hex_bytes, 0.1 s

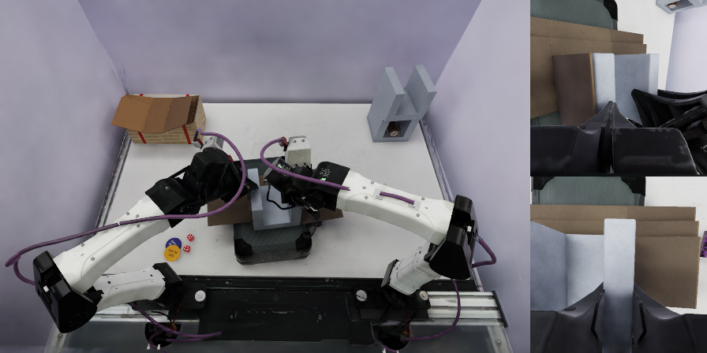R 59 739 433, -8 71 70, 99 -1 12, 26. L -46 706 428, 49 58 65, 73 -68 7, 0. Camera 949, -2 84 54, 100 2 0

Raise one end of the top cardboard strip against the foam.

800800800800800800D7D801804804800800800FFF
